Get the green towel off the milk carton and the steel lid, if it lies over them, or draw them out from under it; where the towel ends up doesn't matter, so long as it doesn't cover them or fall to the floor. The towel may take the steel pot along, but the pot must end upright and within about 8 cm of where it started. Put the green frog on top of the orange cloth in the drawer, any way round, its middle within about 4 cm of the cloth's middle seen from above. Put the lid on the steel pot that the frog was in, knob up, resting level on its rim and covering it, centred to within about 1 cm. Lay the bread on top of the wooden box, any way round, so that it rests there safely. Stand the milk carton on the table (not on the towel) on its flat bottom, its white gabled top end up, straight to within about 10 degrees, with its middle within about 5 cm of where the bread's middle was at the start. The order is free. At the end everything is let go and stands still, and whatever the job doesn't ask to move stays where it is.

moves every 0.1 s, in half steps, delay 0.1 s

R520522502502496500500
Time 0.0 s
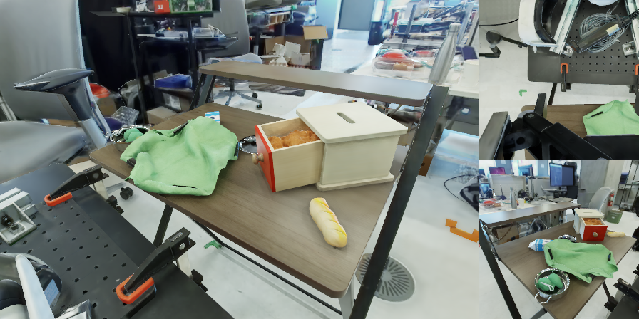C531 R450463324497594465426521564089e376401257

R542544503504492500500
R576582504506484503494
R604610501508476503494
R623630499512468505491
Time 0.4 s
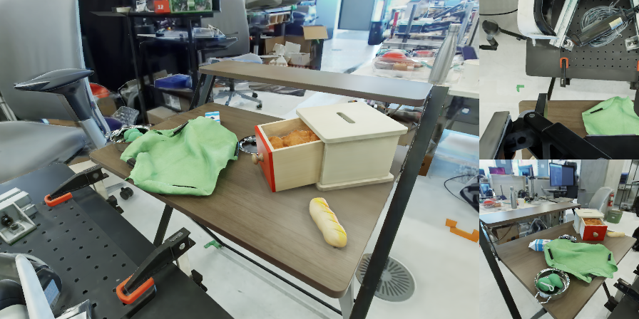C531 R457471325498595468423519561082e379400259

R627638498513464505500
R629638498513458505492
R627636500515456506500
R627634502515452506493
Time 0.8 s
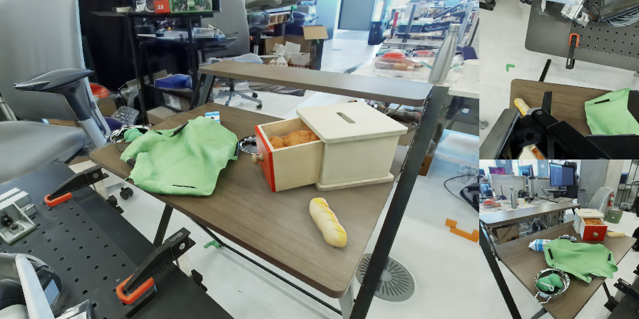C531 R476493325500597475412512547074e388398265

R629632502517450506500
R631634500517450506492
R631634502517450506500
R630636506517452506493
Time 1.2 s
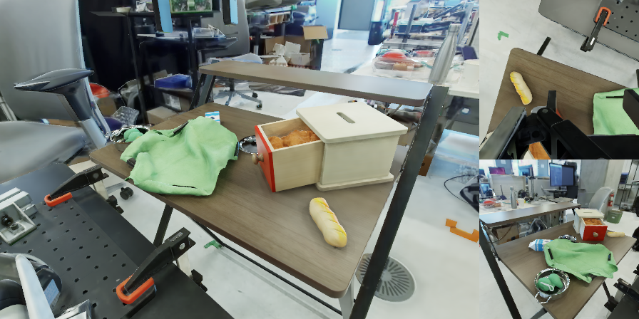C531 R493513325502599485403505524066e402398274

R632636508517454506500
R638634511517456506493
R641634513515458506500
R637626513512464503493
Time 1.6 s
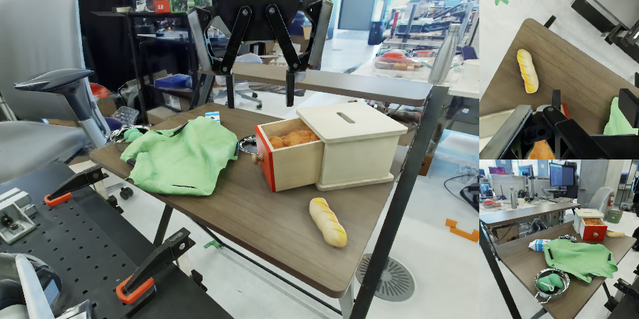C531 R510533325500600495400500503059e418403285

R629618512510470501500
R605594515508478501500
R585574515508482501500
R559540516506488499500
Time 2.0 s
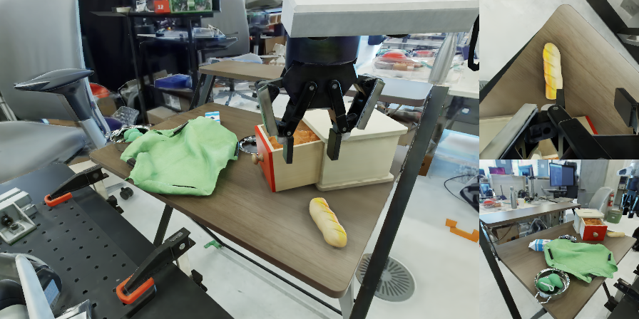C531 R523550325498600497400498491055e433412294

R541516514506492499500
R527500513504496496500
R519492512504498496500
R515492510
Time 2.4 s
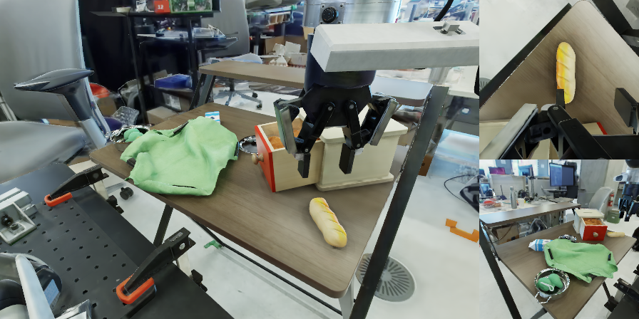C531 R527553326498600498401498489055e438416296

R513494507
R512496505
R508498503
R504500500
